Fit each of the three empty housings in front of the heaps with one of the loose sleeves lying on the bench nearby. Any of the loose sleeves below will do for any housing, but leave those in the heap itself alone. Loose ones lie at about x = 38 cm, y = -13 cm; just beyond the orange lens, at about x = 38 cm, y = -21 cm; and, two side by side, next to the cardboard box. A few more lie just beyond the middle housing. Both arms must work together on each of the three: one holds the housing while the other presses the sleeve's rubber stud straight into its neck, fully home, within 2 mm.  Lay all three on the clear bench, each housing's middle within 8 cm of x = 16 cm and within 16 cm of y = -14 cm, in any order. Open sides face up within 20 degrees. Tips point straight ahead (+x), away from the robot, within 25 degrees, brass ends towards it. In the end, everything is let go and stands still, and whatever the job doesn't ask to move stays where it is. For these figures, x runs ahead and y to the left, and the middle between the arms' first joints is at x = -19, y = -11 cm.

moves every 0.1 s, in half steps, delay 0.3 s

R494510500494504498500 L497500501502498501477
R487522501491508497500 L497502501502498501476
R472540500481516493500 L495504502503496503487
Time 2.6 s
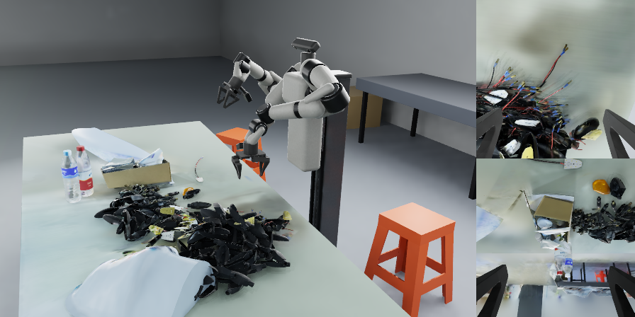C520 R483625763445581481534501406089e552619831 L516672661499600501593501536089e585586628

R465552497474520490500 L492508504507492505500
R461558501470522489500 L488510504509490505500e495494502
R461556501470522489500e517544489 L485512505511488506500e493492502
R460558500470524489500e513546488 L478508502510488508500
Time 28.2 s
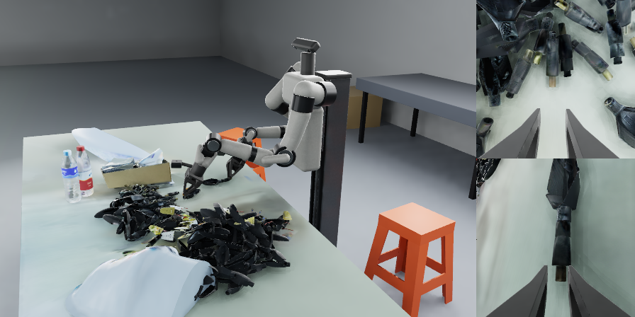C520 R493706743469553421457566561018e587659798 L449695672451587495490500600022e549654678

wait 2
R502494505500496500500 L492512499
R503490510500492500500 L484524496
R499478515497482501500 L475540497
R496466516495472502500 L470548495e476486512
R487460512496466505500 L473536498e479490518
R479454505495464507500 L481524506
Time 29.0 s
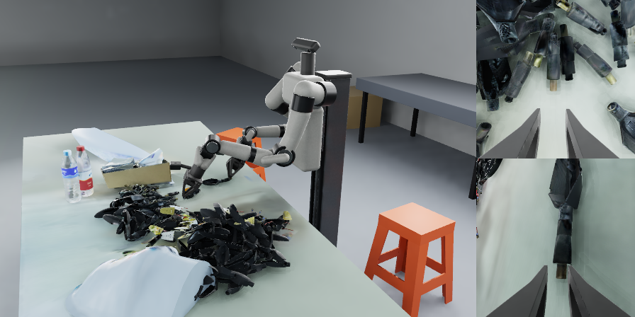C520 R494705744472552419455567559018e585658801 L447698672451587495490500599022e548654679

R472458496505474510540 L486516508
R465466491516484514540 L491516501
R460472481525494518529e450496513 L494516500
R457476473532498523510e449500506 L493516502
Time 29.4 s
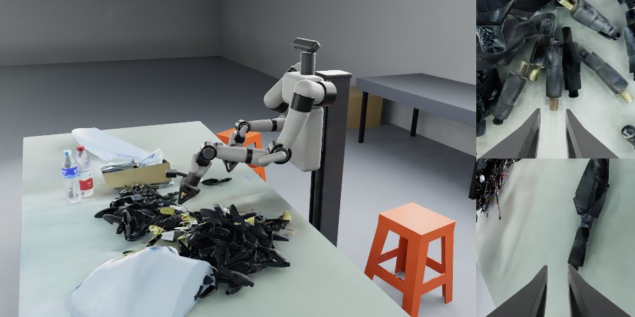C520 R492698745489549413442567545025e576655810 L443705671451587495490500599022e545652681

R458474469532500523500 L493512502
R455474471532500523500 L496512500
R454476474532500523500 L497508501e498502512
R460474476528500521500 L497506501e500502513
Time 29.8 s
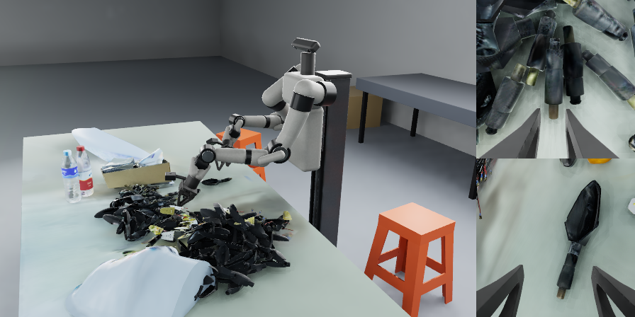C520 R484694742485562423433551554060e565653813 L442708671451587495489500599022e544651681

R468476484519500518500e443474515 L497504507
R473480486516498514500 L500504506502500501478
R478484485514498514500 L499502504502500501478
R476484489515500512500 L501504503502500501491
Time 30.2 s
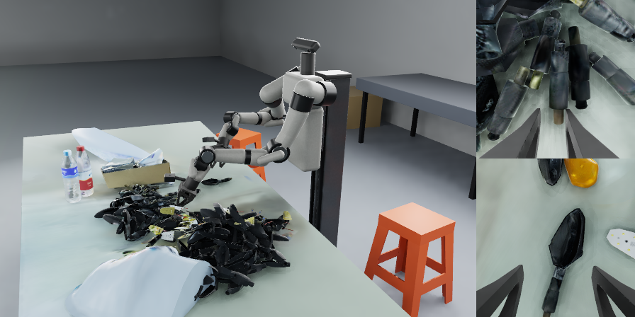C520 R476691737475574438429529564061e552650816 L442709670451587494489501599022e543651682

R479484492513500511500 L499502502500500500492
R484486492510500508500 L499502502500500500492
R489490496506500507500 L499500502500500500492
R489490494504500506500
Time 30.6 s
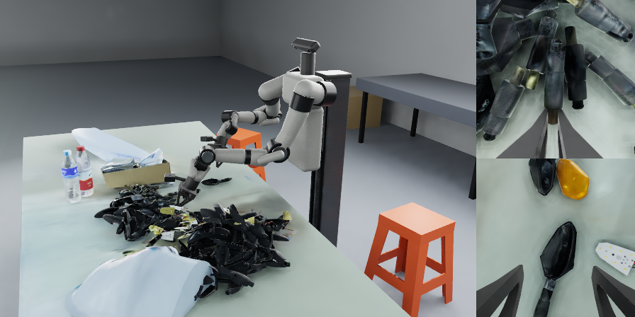C520 R473690735470578445427518566061e546648816 L442709671451587494489501599008e543651683

R487492495506500507500
R488490493508500507500
R486490497509502505500
R490494498
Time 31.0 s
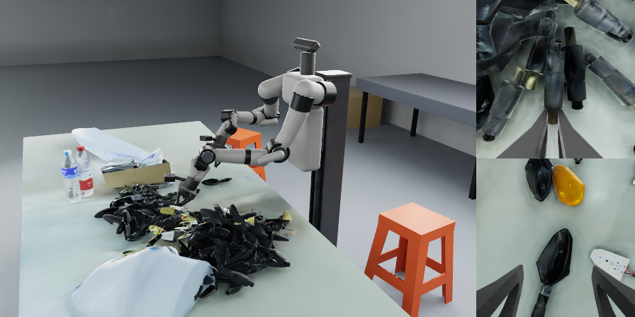C520 R471688733467579448426512567061e543649814 L441709671450587494489501599008e543651683

R491496501
R497498503
hold
hold
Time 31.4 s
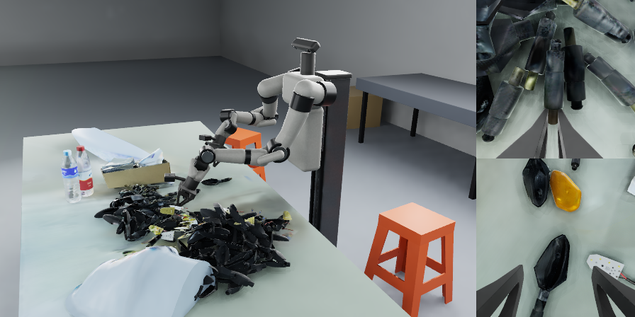C520 R469687732465580451427508567061e541650812 L441709671450587494489500599008e543651683

R497498501
R497496501
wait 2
R497498497 L502488501
R496500494 L504476500
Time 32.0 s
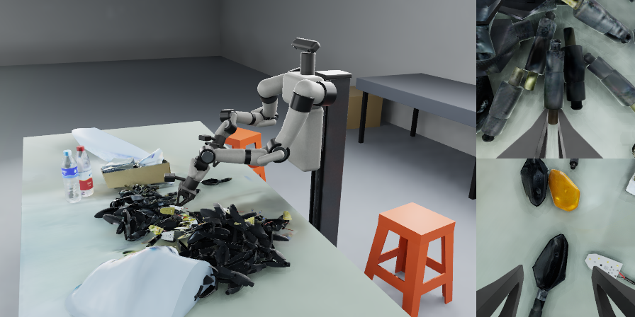C520 R469687733465580452427508568061e541650812 L441709671450587494489500599008e543651683

R496500488 L514460497500502500493
R494504487499502502500 L518446496500506500493
R490504481e500522472 L535460487499518497493
R489504477499504502500e498526465 L547480481499528497493
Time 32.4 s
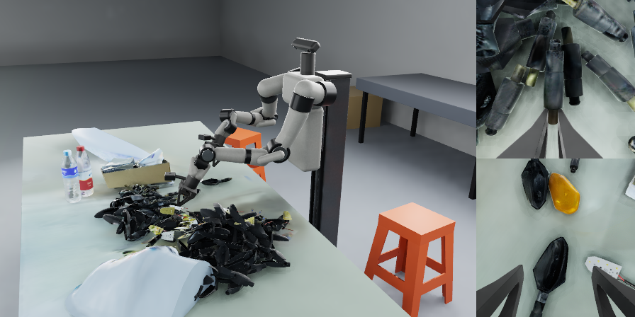C520 R469687731464580452426508567061e540651811 L442704671451587495490500599008e545652681

R491502467497504501500 L561494469496534494493
R487502465499504502500 L565496464496536494493
R482504463501504503500 L562492465496538494493
R480502463501506503500e494526447 L561492463496538494493
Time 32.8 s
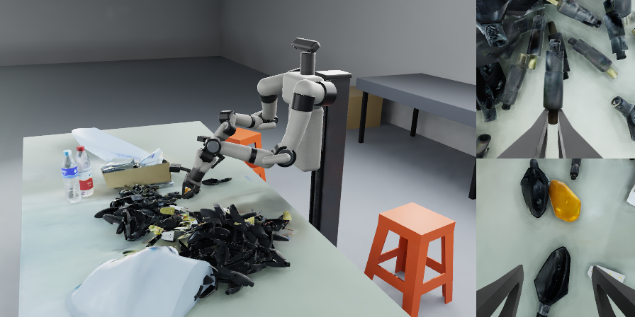C520 R467687728462579453428506569061e540653806 L449699671451587503504499600008e550653673

R482502461499506502500e500530442 L560492465495538496493
R486504456497504501500 L560490465495538496493
R488508457497502501500 L561492467496538494493
R482506461501504503500 L561492467496538494493
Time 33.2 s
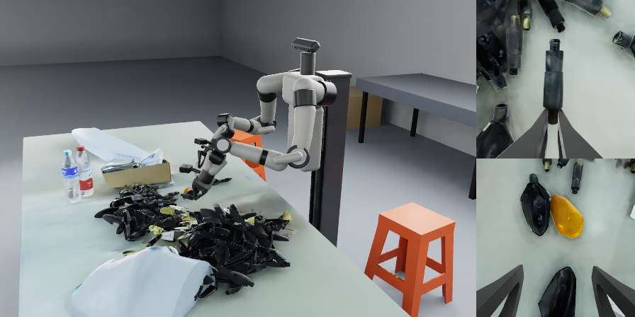C520 R463688721458579455430503572061e537657798 L461698666457589515531499595008e561647654

R480504461501506503500e501520441 L561490467497538497493
R482504457499506504500e507522436 L562490470498540495493
R491508456 L563492468496538494493
R494510459499502497500 L558492470496536494493
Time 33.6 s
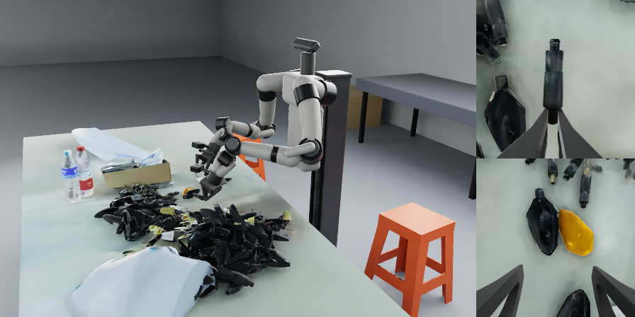C520 R459689713454578458433500574061e536660788 L474696661466590526559499581008e571634638

R489504477e503508463 L536494477497522497493
R491498479e509510465 L532496482499520497493
R499504480498500499500 L534494489499524497493
R503506482 L536494484497520497493
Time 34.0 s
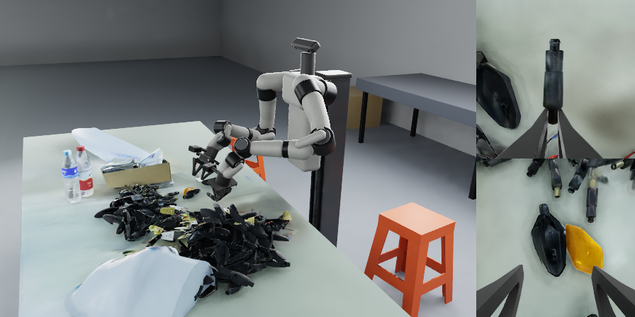C520 R458691707453579459435500576061e536663780 L484695656475591532574497567008e578624631

R503510486 L529496485496516499493
R497506490500502500500 L524496494499518497493
R498504489e511506476 L522496499499520497493
R498504489e514506475 L518496498499518497493
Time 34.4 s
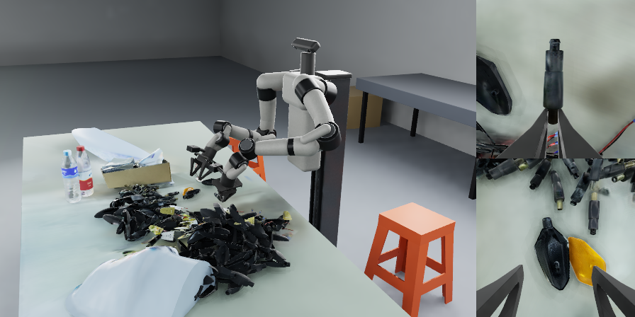C520 R456691703453578459435500576061e536664775 L489694654480592534583497556008e581619628

R503504486 L515498495497516497493
R508506490 L512498496499510497493
R505508493 L506498502498508499493
R505508493 L503500503499510497493
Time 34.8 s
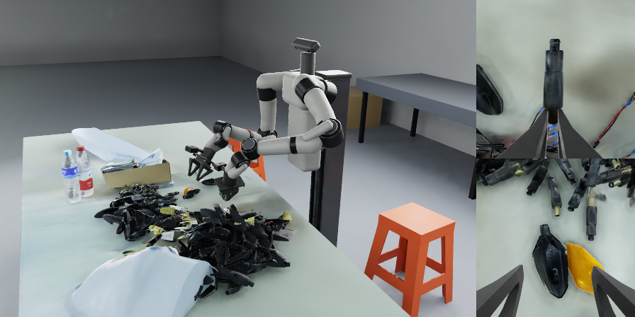C520 R454690702451577460436499577061e537664771 L493693655486592537589496545008e583616627

R503506493501500498500 L501500509499512497493
R503504493e509504486 L500500506500506500493
R503504497e509504488
R506504496
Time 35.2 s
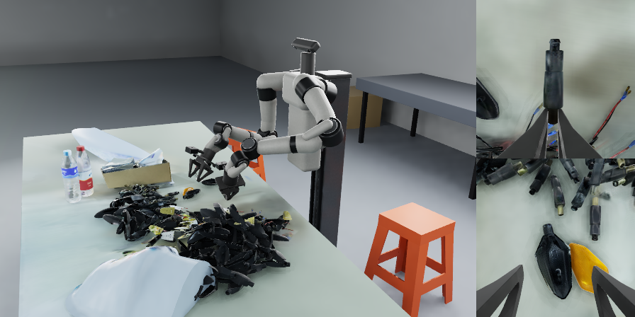C520 R455691701451578460436500577061e537664770 L494693655490592537592495538008e583616627

R508506496
R506504496
R505504498
R503502497
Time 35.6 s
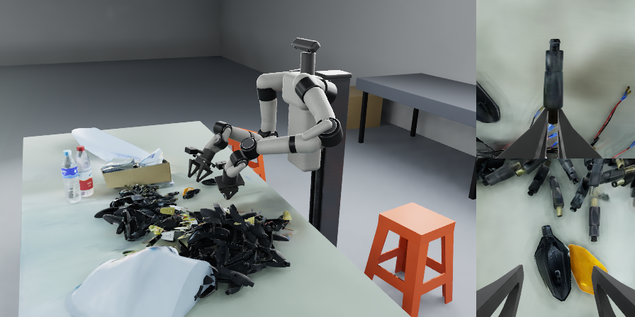C520 R454691701451578461437499577061e538665769 L493692656490592537593495537008e582616627

hold
hold
hold
R496510492
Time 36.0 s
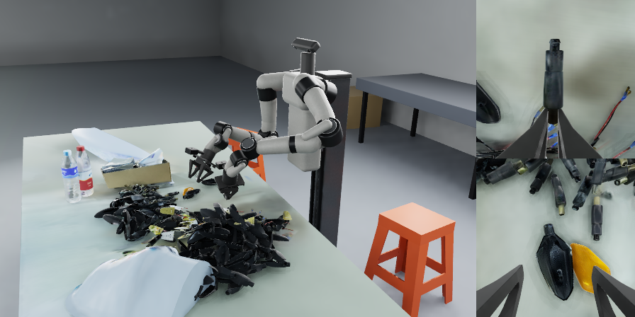C520 R455692701452578460436499577061e538665768 L493692656490592537593496537008e582616627

R492522486
R488532485
R487530489
R489524489
R491518490
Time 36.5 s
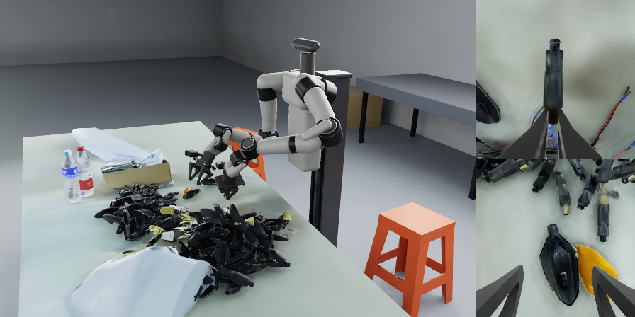C520 R455695699452578460436500577061e538665768 L493692656490592537593496536008e582616627

R490512492501498503500
R489508494
R491506497e503502491
R492510499e506502489
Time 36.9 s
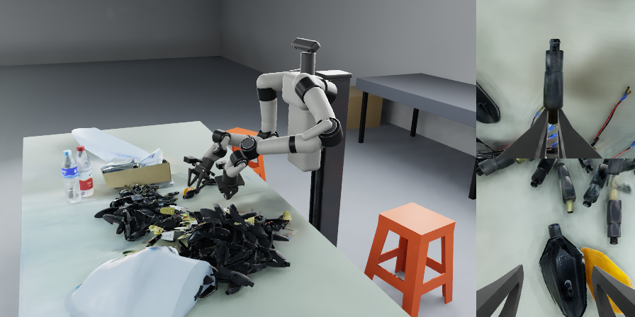C520 R454701697453579460436501577061e538665767 L493692656490592537593495536008e582616627

R495510496
R498516499
R497512501
R495506502
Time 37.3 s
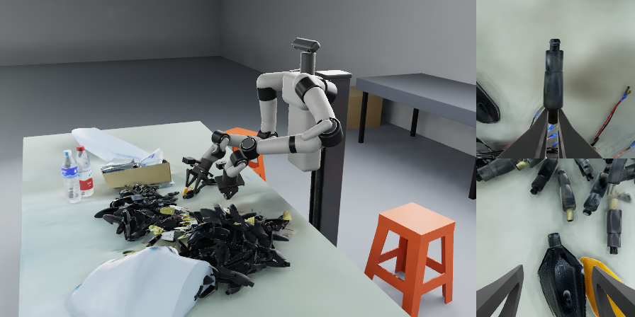C520 R452701696452578460435499576061e537665765 L493692656490592537593495536008e582616627

R495502502
R497502503
R497502503
R494502504
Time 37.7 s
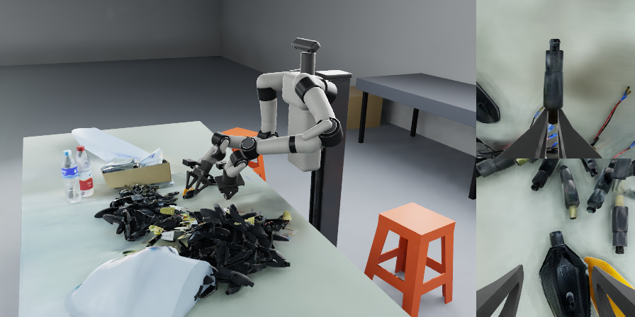C520 R452703695452578460435499576061e538665765 L493692656490592537593495536008e582616627

R497502503
hold
hold
hold
R497504501
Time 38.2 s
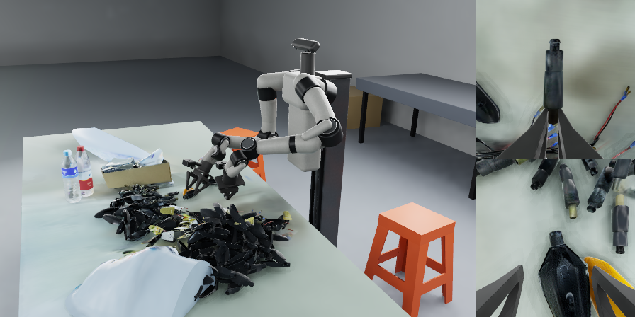C520 R452703696452578460435499576061e538665765 L493692656490592537593495536008e582616627

R499508502
R499512504
R499514504
R498514506
R500510504
R500510504
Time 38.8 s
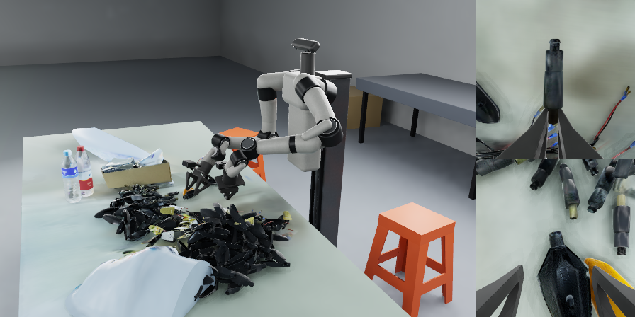C520 R452704695452578459435499576061e538665765 L493692656490592537593495536008e582616627

R501512503
R500510504
R499506504
R499502502500500500460
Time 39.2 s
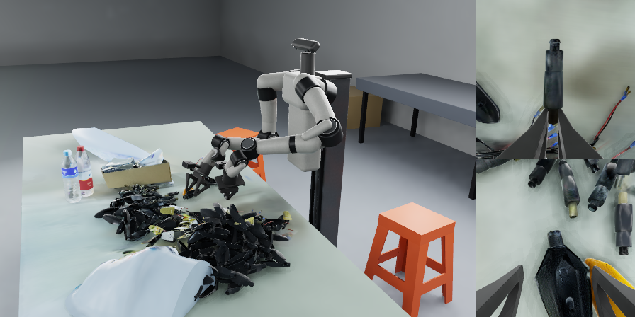C520 R452706695452578459435499576061e538665765 L493692656490592537593495536008e582616627

R499504502500500500460
R499502502500500500460
R499502502500500500460
R499502502500500500460
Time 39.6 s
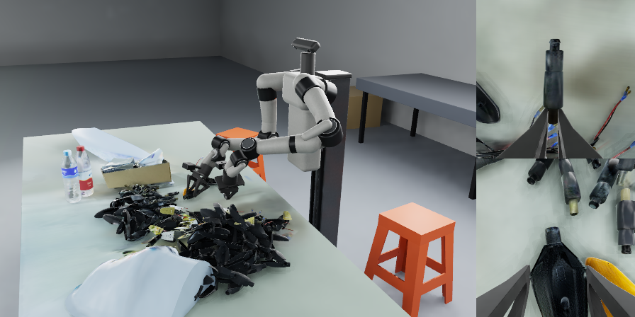C520 R452707695452578459435500576048e538665765 L493692656490592537593495536008e582616627

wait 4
R502488501
R502476501
R504454501499498502490
R503438497500494504490
R516450497502484511490
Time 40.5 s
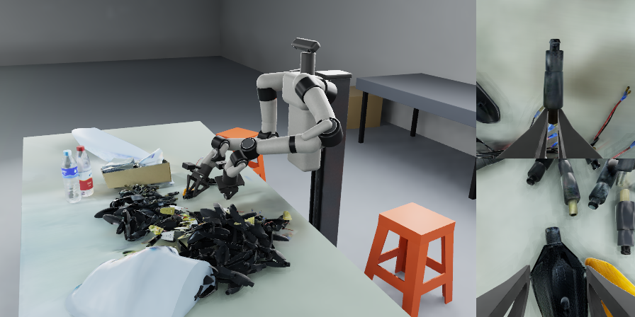C520 R452706696452578459435500576048e538665766 L493692656490592537593495536008e582616627

R526466495504474518490
R529480502506470524490
R531488507507468526490
R532488506507468526490
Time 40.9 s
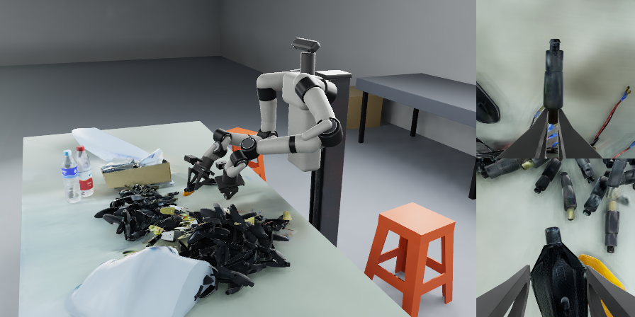C520 R454698697451576457430495571048e537664770 L493692656490592537593495536008e582616627

R532488506508468524490
R533488504506468524490
R533486504505468526490
R535486503505468526490
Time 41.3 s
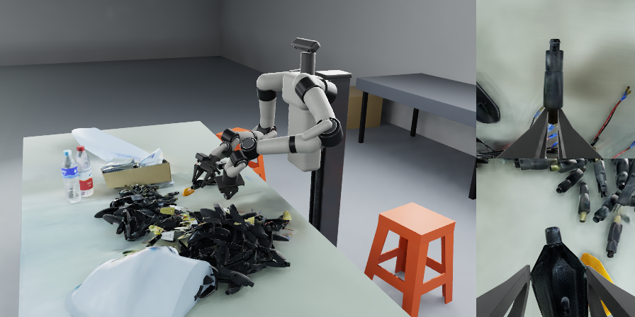C520 R461697698449569449418477552048e537660787 L493692656490592537593495536008e582616627

R535486503505466526490
R533484504507466526490 L497500507
R533486504507468526490 L494500515
R533486502506468524490 L488500532
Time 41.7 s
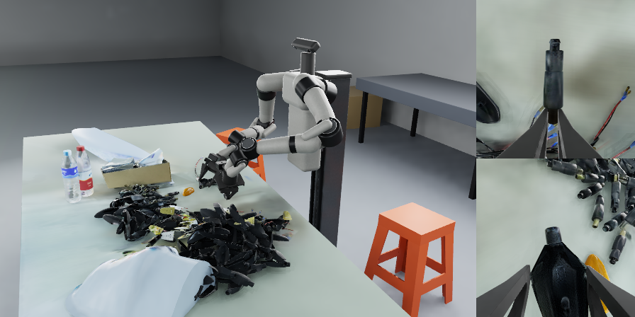C520 R466696699449563441414463534048e536655798 L493692656490592537593495536008e582616627

R532486501505472521490e478456537 L480500542
R522486499503480514490 L482496536
R510486495501486513490 L484494532
R510488491501486513490 L485496524
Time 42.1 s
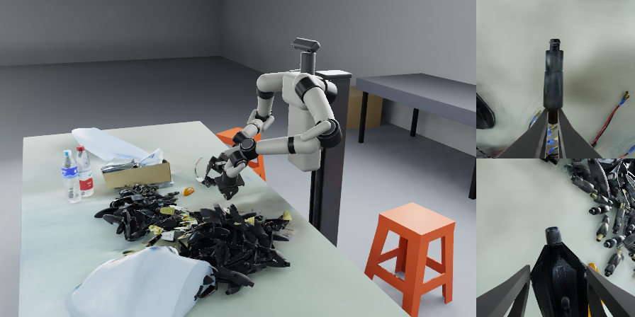C520 R474694700454558433417446510048e533647807 L493694660491593537593494537008e581617628

R517492489500486511490 L486496527
R513496494501488509490 L489496524
R508496495502492507490e484482503 L489496517
R507496494502494505490e482482502 L493496514
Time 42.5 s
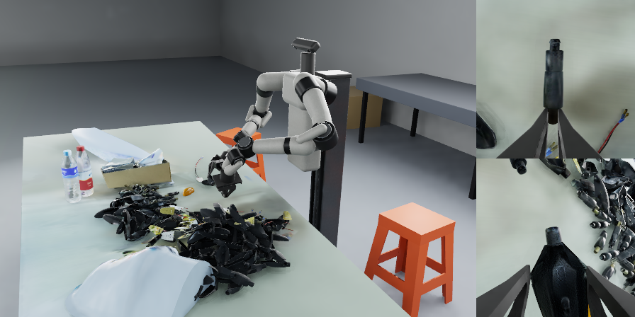C520 R476692700456555429420439503048e531643810 L491694664491592537593494537008e578619629

R503492493500494506490 L493496514
R503492491500494506490 L493496514
R509496488500494506490 L490496515
R507496486500494504490 L491496514
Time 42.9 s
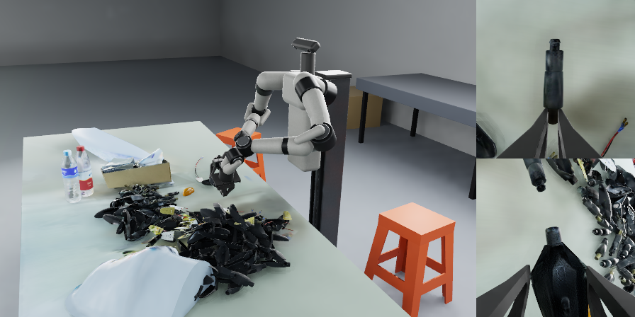C520 R477692699458555428423436497048e529641811 L490694667491592537593494537008e577621630

R504496489 L495496509
R503494493 L496498505
R504496495 L495496502
R504496495 L497496503
